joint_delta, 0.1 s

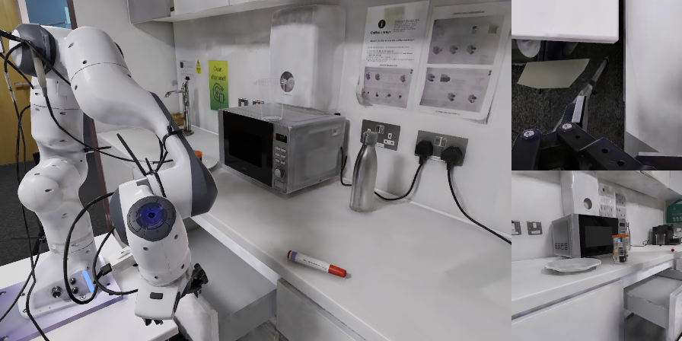R joints -26 11 -54 -136 29 117 -12, 135 -389 -46, 22 38 -90, 97 0 24, 88. Camera -81 -937 483, 58 74 -35, 78 -62 0

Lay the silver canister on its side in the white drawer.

R504489495493492503502500
